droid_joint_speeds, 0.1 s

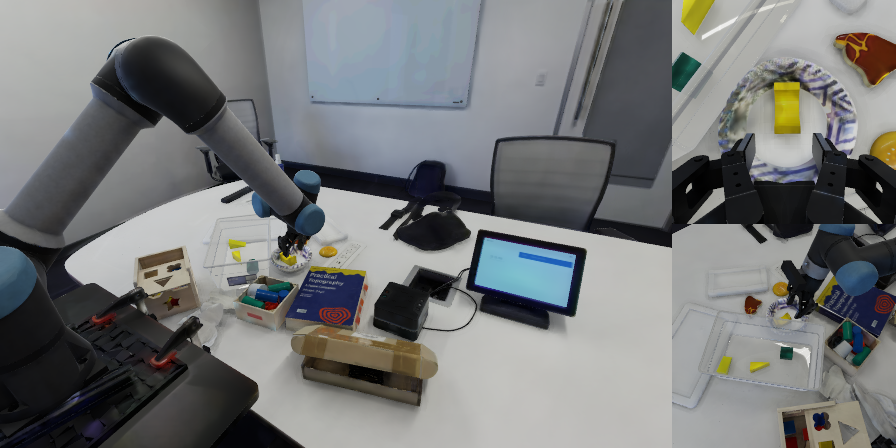R joints -200 -42 97 -143 -69 -96, 665 -11 74, 8 35 -93, 97 -25 -1, 51. Camera -59 -619 656, 76 46 -47, 50 -86 -3

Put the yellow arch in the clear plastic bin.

[0.06, 0.13, -0.11, 0.00, -0.04, 0.00, 0.40]
